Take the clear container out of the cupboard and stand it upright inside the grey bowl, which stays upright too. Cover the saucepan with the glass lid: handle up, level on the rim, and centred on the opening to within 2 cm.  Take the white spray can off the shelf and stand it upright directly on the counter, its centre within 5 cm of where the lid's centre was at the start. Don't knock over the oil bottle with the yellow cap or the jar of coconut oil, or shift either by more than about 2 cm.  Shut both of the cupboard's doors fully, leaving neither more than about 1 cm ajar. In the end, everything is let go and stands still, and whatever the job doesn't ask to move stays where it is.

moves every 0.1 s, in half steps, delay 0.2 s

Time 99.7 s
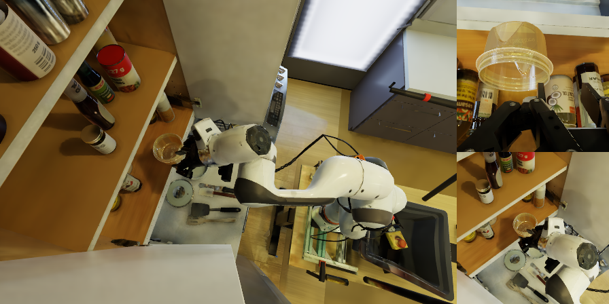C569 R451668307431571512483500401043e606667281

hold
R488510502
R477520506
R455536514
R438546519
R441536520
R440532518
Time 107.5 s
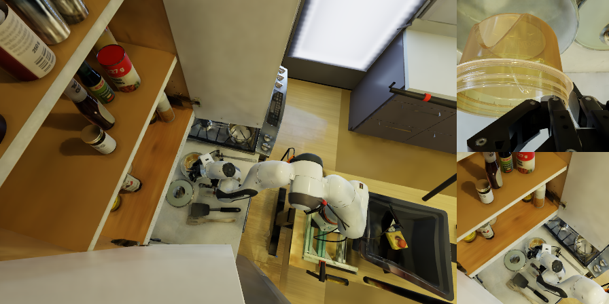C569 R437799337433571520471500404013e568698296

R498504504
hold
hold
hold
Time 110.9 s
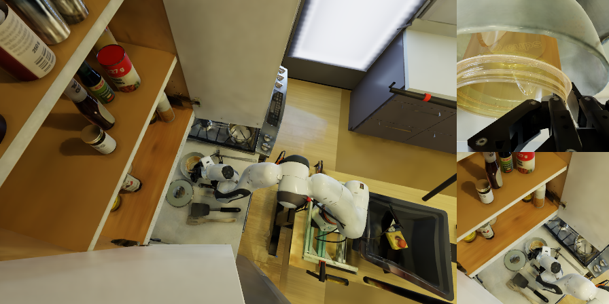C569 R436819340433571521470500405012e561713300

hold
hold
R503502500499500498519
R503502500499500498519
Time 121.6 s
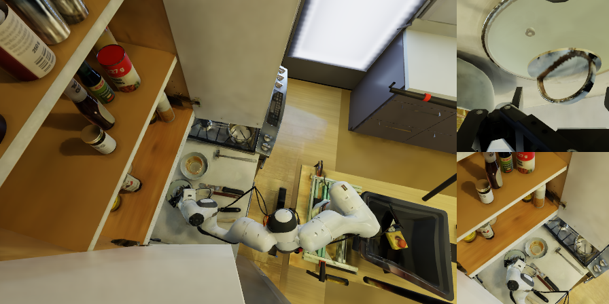C569 R418823313454571554424500435084e555744252

R497502500500500500460
R497502500500500500460
R497502500500500500460
R497502500500500500460
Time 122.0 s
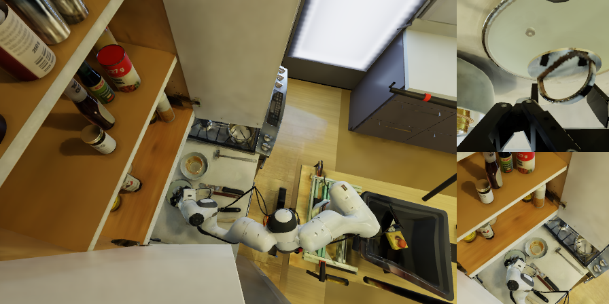C569 R418823313454571554424500435051e555744252

R499502498500500500463
R499502498500500500472
R499502498500500500480
R498502501500500500486
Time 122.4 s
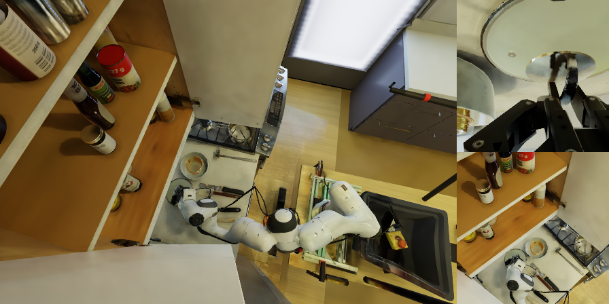C569 R418823313454571554424500435017e555744252

R498502501500500500486
R498502501500500500486
R498502501
R497502500
R498502501
R497502500
R492484499
R483466498
R482426494
R482390494
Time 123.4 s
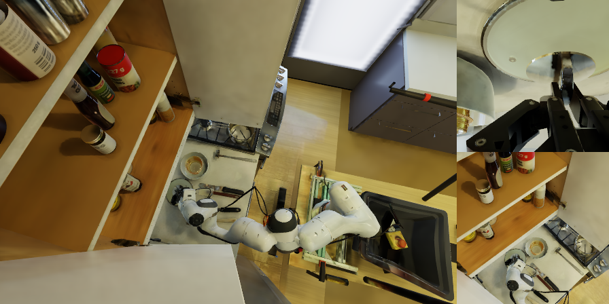C569 R418823313454571554424501435014e555743253

R491358495
R501340494497498500490
R541354518497486497490
R581376545498476494490
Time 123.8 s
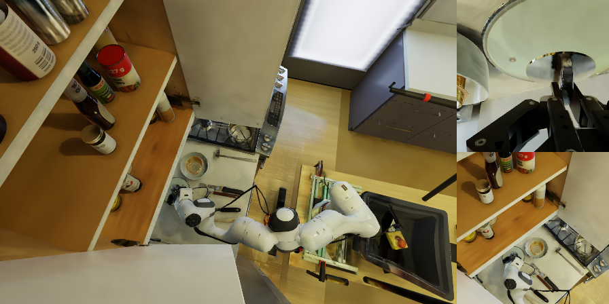C569 R414811312453570554424500435014e555738253

R622412574498466494490
R652446585495460494490
R669464584494456492490
R676466576492454494490
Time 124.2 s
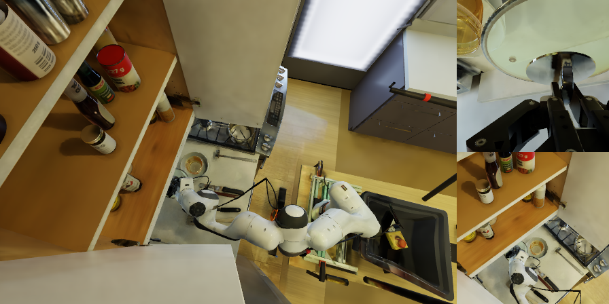C569 R419792322447568551431501427014e559721255

R675456569493456495490
R673444563496460498490
R671436561498468501490
R673440560500476500490
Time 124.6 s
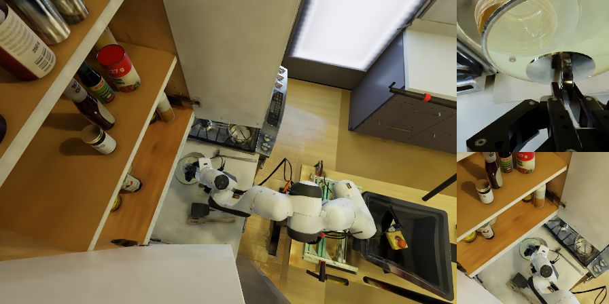C569 R439791340441571539445500416014e566698272

R675452559503486500490
R675464559504494499490
R675476559504504499490
R673484557503512497490
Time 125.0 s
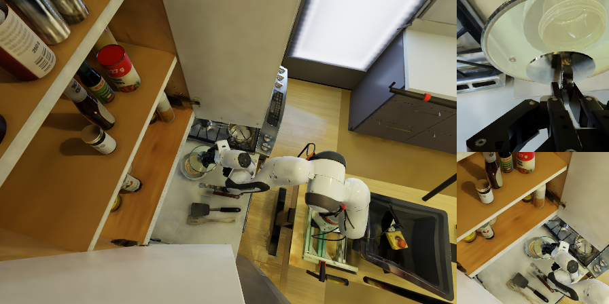C569 R461784356438571533452498412014e582682293

R666486555503516497490
R657486550502516499490
R638484540503514500490
R622484532501514502490
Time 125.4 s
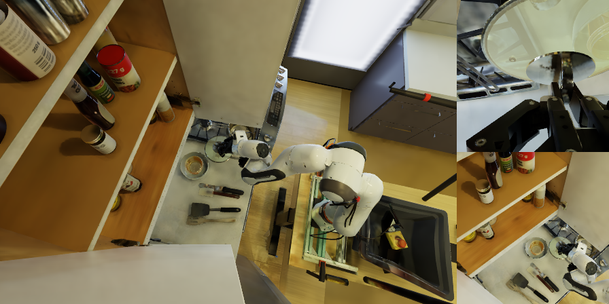C569 R483782370441571538446499416014e594676300

R596486520501512502490
R573488505501510502490
R548490489
R530490480
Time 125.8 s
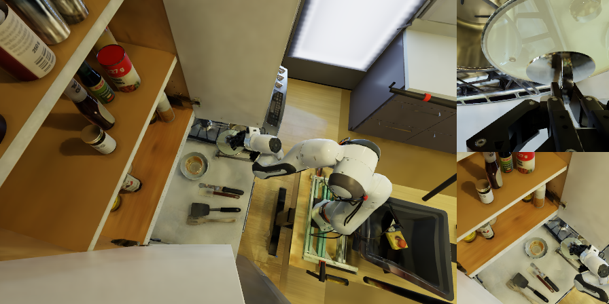C569 R499781380444571542440501420014e602672301

R522492479
R519492482
R519492482
R517492483
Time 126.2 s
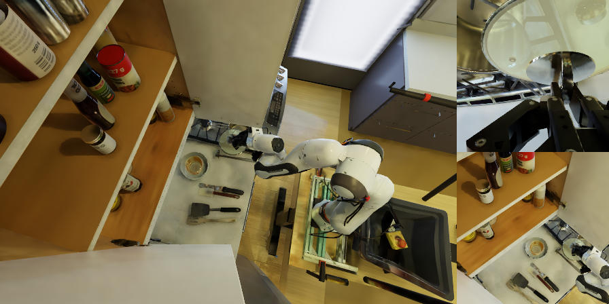C569 R501781380445572543439501421014e603671300

R517492483
R513494487
R506494492
R502498499
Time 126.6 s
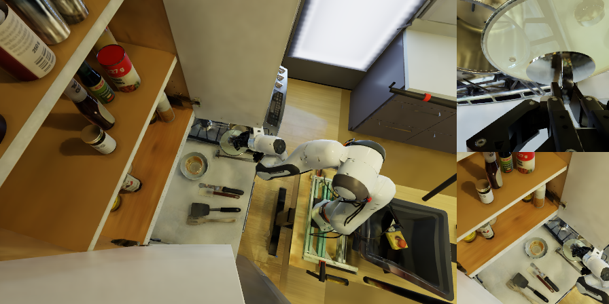C569 R503780378444571543439500421014e604671299

hold
R498502504
R497504505
R497502505
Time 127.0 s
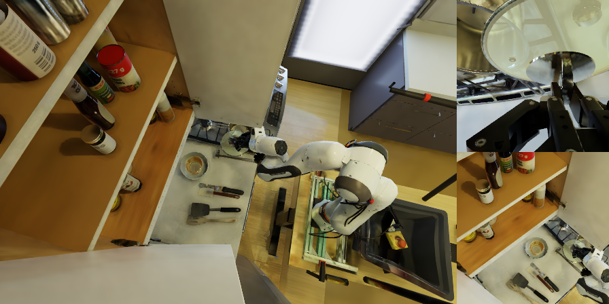C569 R504779377444571544438500421014e605670298

R495502504
R495502504
R495502504
R495502504
R495502504
R495502504
R495502504
R497504503
R497504503
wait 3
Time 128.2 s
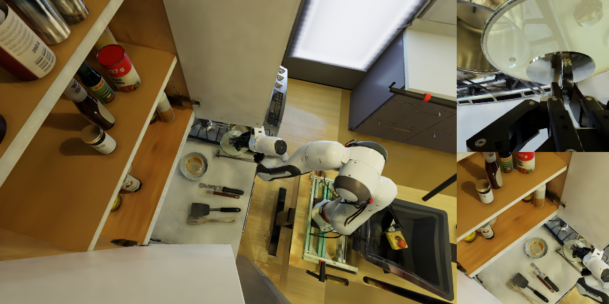C569 R504779378445571544438500421014e605670298

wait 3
R510498518500502500490
R515500537500506500490
R526500564500510500490
R531504583500512500490
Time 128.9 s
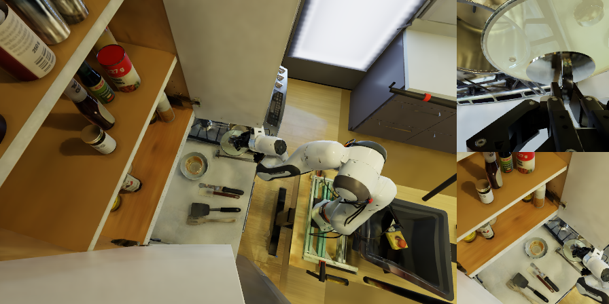C569 R504779378445571544438500422014e604671299

R529506577497512500490
R529508580499512498490
R527508581497512500490
R520506569497510500490
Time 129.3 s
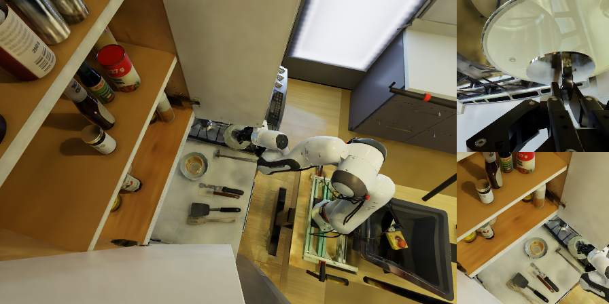C569 R509779389447570548433501426014e604672302

R520508566497510500490
R517508559497510500490
R513510551497508500490
R509508536496506498490
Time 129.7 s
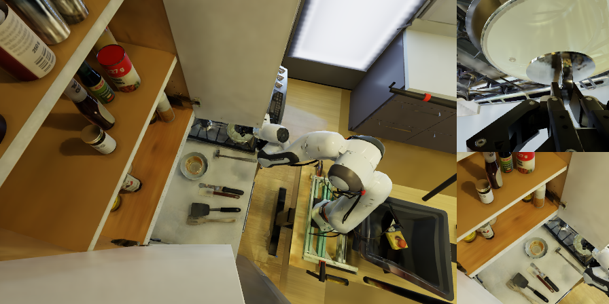C569 R513780400450570551429501430014e604673306

R505516525496506498490
R503522516
R502526512
R501526507
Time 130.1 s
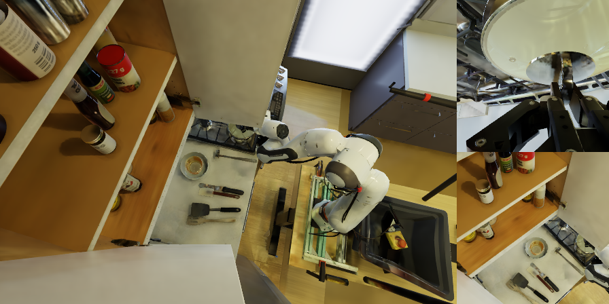C569 R515781406452570553427501432014e603675309

R499520506
R498518504
R498518504
R498518504
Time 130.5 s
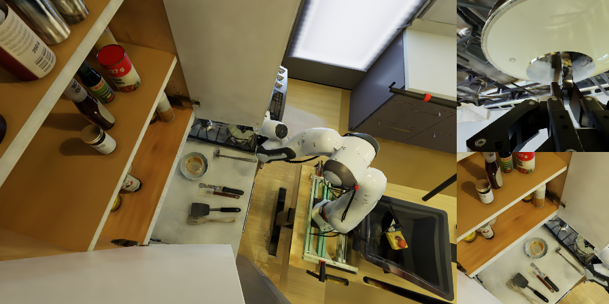C569 R515784407453571552426501432014e602676310

R498514504
R498508504
R498506501
R500506500
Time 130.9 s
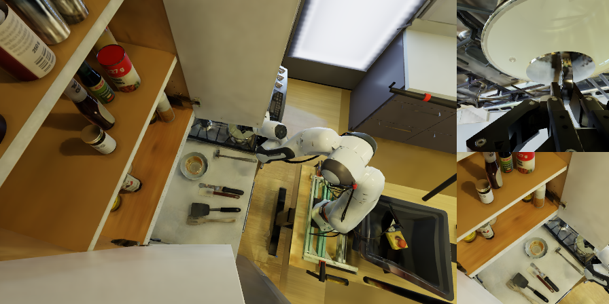C569 R515786407453571552426501432014e601677311

R500504500
R500504500
R502504499
hold
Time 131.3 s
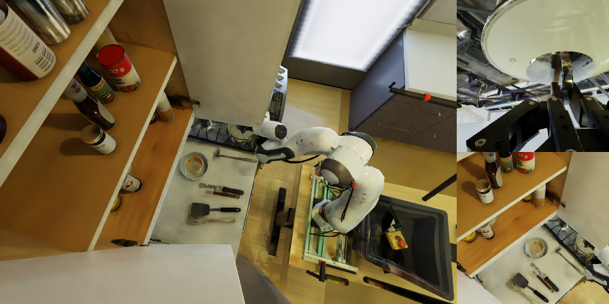C569 R515786408453571553426501433014e601677312

hold
hold
hold
hold
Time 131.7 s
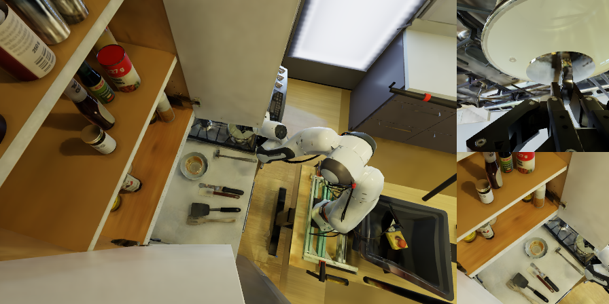C569 R515786408453571553426500433014e601678312

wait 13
R500502497498500501531
R500502497498500501531
R502502499498500501530
R500498500498500501522
R498490501501500502513
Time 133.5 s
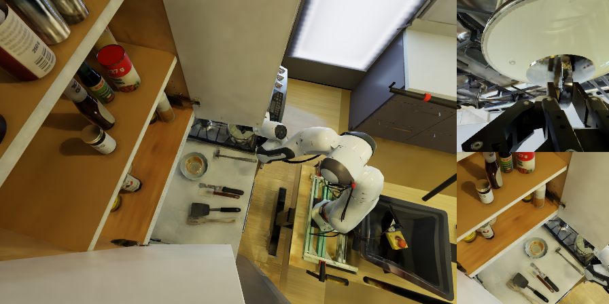C569 R515788407453571552426500433027e601678312

R496488501501502502505
R496488501
R496488501
R498488501
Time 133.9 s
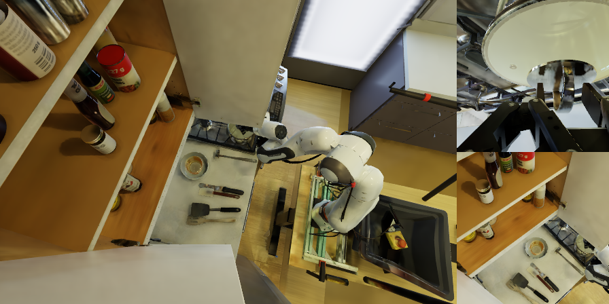C569 R516788407453572552426500433045e601678313

R498490501
R501494502
hold
hold
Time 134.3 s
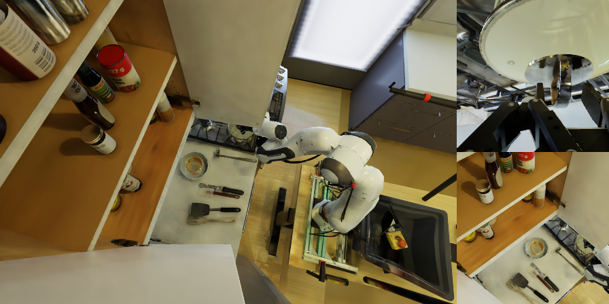C569 R515787407453571552426500433045e601678312

R515490487
R527480473
R536462437500496500500
R541448402499492498500
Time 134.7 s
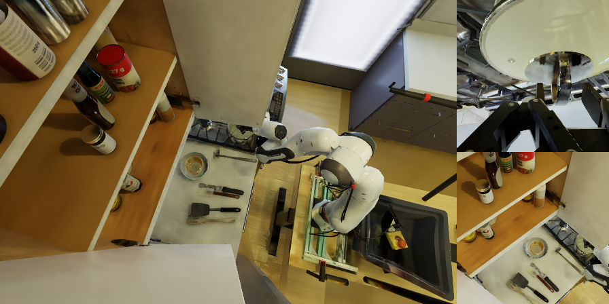C569 R515786407453571553425500434045e601677311

R507450366497482497500
R472454339496474495500
R439466328496468493500
R424478325495466491500
